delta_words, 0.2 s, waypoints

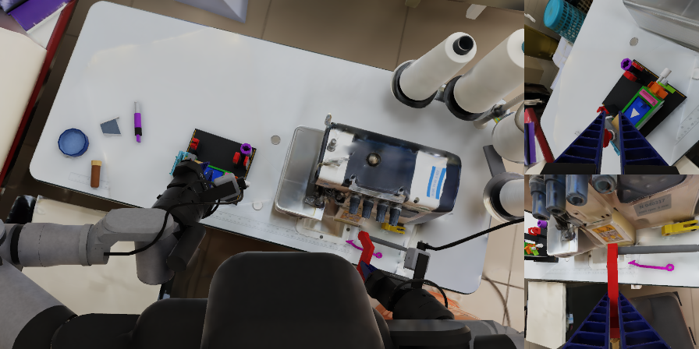R 231 1024 -15, -32 76 56, 84 51 -21, 12. L -118 981 195, 27 73 62, 32 54 -78, 19. Camera 1159, 0 98 18, 100 0 0

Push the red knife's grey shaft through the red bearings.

R left 13 up 2 away 6 tipnear 2 ccw 2 tipleft 2 close 12 L right 5 down 1 near 7 tipaway 3 cw 1 tipright 2 open 1
